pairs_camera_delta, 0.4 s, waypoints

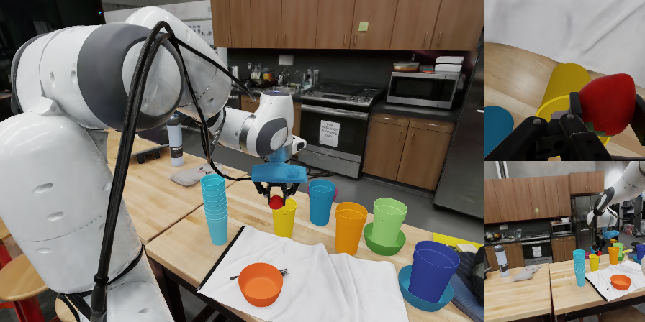R 107 123 849, 8 85 53, -98 -2 18, 42. Camera 660, -5 -90 -43

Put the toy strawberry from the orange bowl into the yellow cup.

position x=+23 y=-21 z=+33 rotation rx=-5.0 ry=+0.9 rz=+1.7 grip=-40
